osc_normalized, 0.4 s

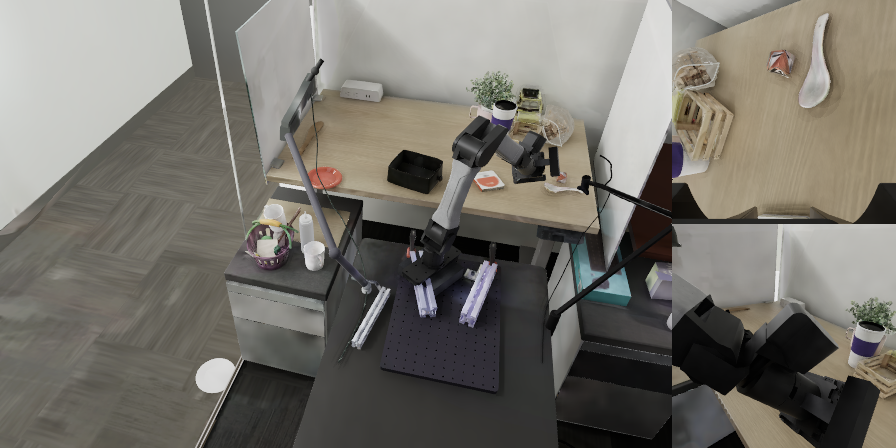R 49 -492 306, 11 -76 -64, -58 48 -66, 44. Camera -665 928 1354, 58 -48 -66, -65 -76 -1

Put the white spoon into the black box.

[-0.148, -0.240, -0.030, 0.168, 0.321, -0.231, -0.42]
